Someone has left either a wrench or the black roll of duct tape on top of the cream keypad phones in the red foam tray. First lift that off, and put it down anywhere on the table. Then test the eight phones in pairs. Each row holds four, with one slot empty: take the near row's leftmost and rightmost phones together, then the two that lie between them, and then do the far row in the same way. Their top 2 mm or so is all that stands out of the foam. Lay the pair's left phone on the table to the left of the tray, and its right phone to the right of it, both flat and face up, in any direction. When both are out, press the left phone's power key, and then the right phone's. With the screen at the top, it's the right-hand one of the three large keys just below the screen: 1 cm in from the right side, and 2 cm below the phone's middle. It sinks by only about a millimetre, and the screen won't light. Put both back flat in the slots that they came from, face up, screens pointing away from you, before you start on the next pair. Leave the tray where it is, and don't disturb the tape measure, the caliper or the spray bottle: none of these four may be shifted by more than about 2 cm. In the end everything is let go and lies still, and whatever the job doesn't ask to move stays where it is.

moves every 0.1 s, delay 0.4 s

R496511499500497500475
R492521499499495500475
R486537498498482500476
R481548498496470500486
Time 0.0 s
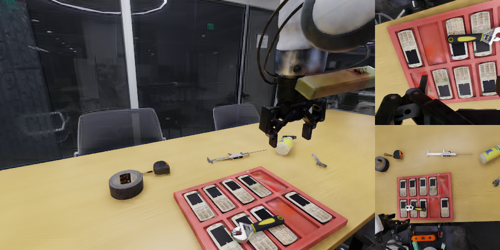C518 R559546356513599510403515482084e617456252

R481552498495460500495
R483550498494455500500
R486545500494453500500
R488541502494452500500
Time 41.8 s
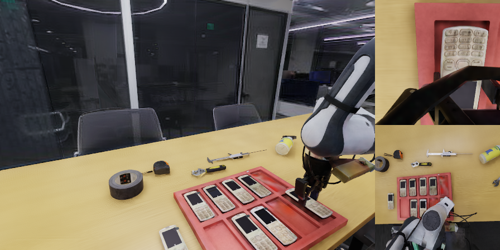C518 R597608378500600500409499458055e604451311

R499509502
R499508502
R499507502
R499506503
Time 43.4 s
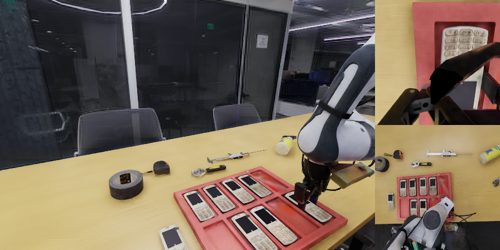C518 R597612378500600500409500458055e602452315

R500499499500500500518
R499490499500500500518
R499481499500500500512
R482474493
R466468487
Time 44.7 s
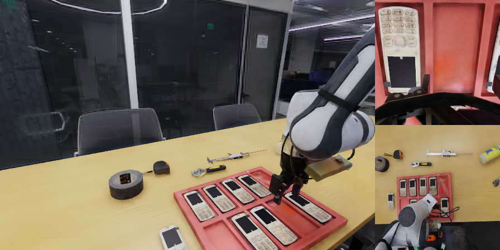C518 R572603372500600501409500458079e602449305

R412504472498501498500
R411506472498501498500
R410508473498501498500
R411509474498501498500
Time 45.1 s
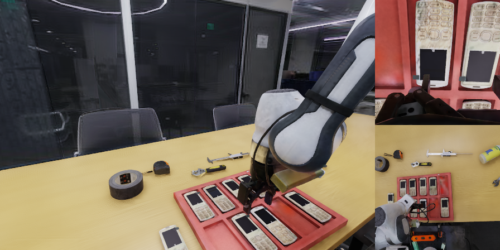C518 R545601362499600502410500456079e595450303

R414515476499501497500
R416520478499501497500
R433530484499501497500
R449537489500501497500
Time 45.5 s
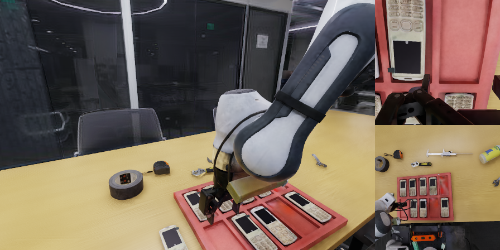C518 R517601352498600501410498456079e585452306

R471538497500501497500
R486536501
R493524505
R496513506
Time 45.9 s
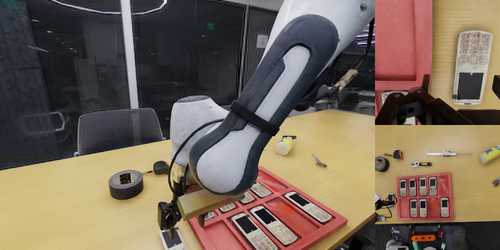C518 R494605344498600499410498456079e573458310

R497505505
R498501504
R499500503
R500501502
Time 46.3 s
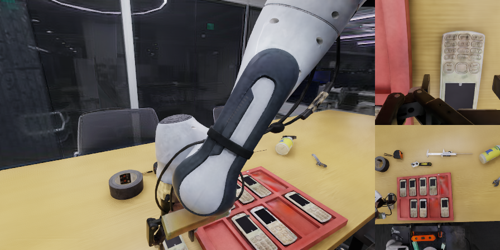C518 R489614343500600497410499457079e564464314

hold
hold
hold
hold
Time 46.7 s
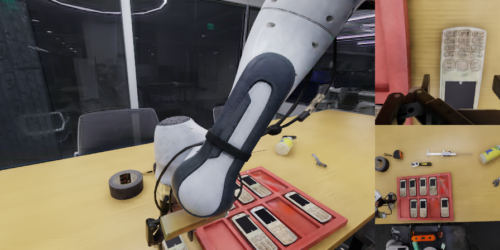C518 R488615344500600499410499457079e563465315

hold
R500501500500500500463
R500500500500500500463
R500500500500500500465
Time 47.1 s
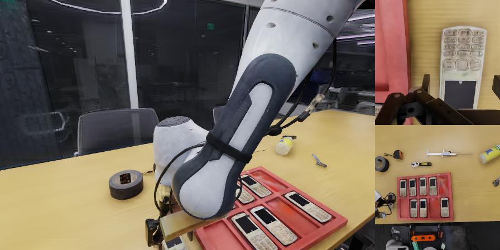C518 R488615344500600500410500457079e563465314

R500500500500500500474
R500492500500500500483
R500485500500500500487
R505471499500500500487
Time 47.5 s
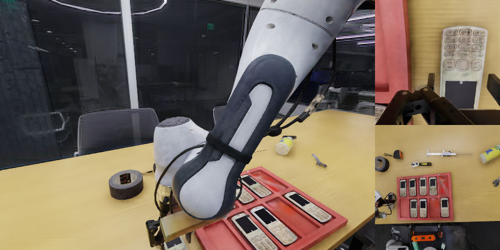C518 R488615344500600500410500457063e563465314

R510457499500500500487
R538455497
R566458494
R589470492
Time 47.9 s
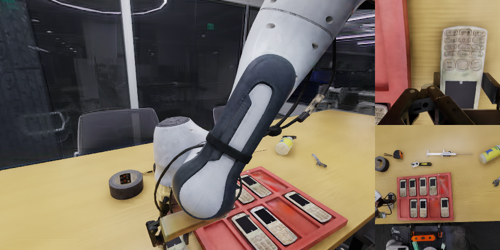C518 R488614344500600500410500457055e564465314

R599480490
R587491489
R571498489
R547506490
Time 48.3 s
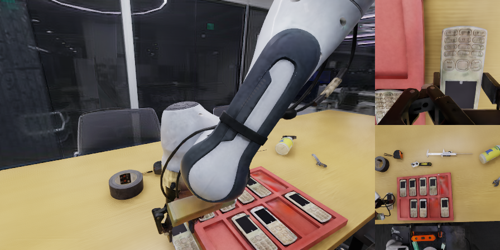C518 R495606346500600501409500458055e571459310

R528511493
R514507496
R508503498
R505501500
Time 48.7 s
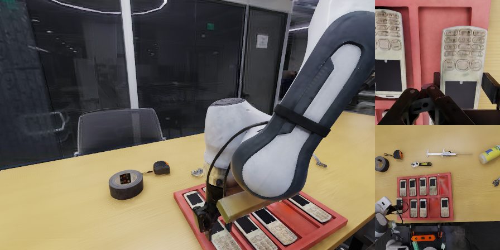C518 R518605345501600500409501458055e583453306

R504500501
R504500501
R505500501
R504500500
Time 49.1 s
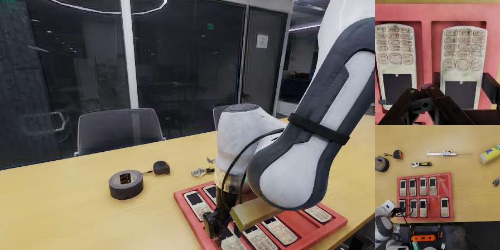C518 R522607343500600500409500458055e584452305

R503500500
hold
R500499498
R499498498
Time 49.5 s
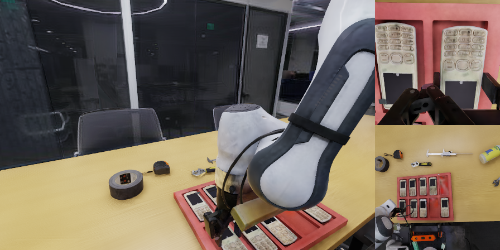C518 R523608343500600500410500457055e584452306

R499498498
R499498499
hold
hold
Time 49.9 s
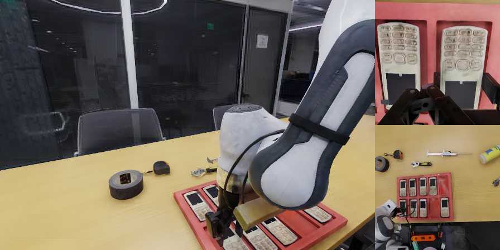C518 R523608344500600500410500457055e584452306

hold
hold
hold
hold
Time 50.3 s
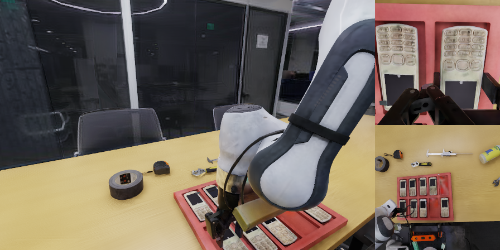C518 R523608343500600500410500457055e584452306

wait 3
R500503500500501499490
R499505501
R499509501
R499512501
R500513500
R500514500
R499512501
R498511502
R498509503
R498508503
